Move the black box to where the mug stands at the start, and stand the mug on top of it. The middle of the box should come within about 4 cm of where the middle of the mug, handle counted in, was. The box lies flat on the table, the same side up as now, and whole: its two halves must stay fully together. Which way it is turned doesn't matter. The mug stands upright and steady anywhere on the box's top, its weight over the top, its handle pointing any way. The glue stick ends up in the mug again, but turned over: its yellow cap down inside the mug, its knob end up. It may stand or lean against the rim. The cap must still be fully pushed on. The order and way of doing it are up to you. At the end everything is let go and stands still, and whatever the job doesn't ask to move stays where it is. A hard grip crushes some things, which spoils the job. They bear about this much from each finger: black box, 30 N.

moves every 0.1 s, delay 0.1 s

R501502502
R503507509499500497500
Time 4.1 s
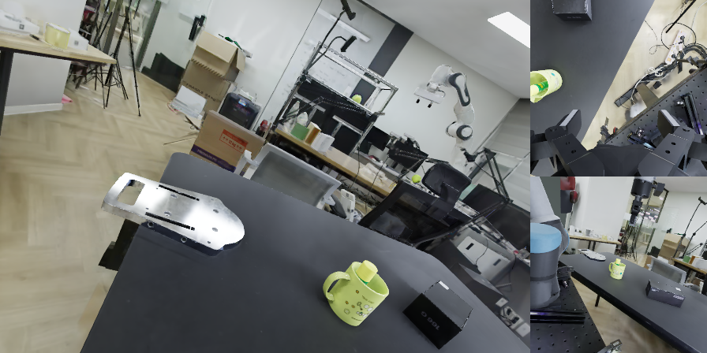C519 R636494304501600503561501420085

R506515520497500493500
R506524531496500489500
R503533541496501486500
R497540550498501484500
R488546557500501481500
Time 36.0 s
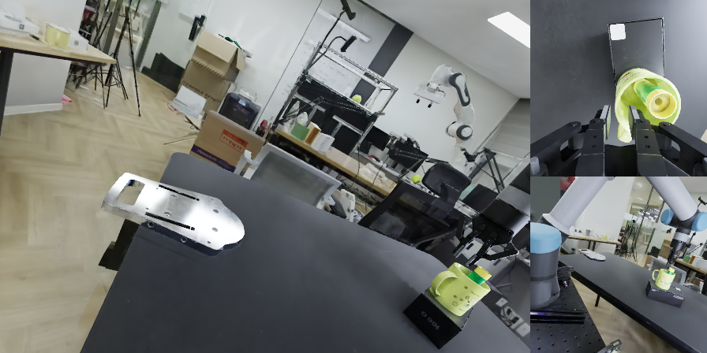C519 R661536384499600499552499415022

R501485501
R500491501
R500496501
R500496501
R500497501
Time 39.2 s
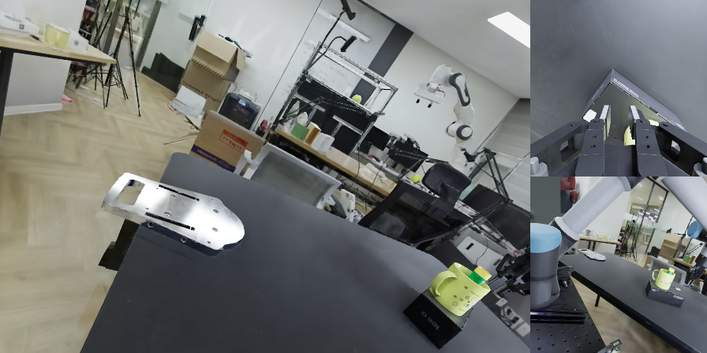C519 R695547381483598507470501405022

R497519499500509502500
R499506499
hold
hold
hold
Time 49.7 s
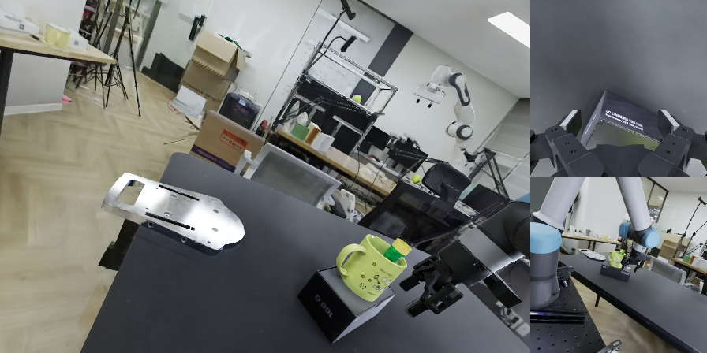C519 R616564353481598508458500409085

hold
hold
hold
hold
hold
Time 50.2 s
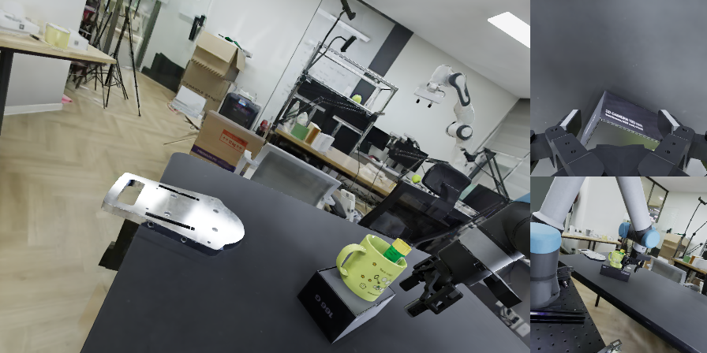C519 R616564353481598508458500409085

done
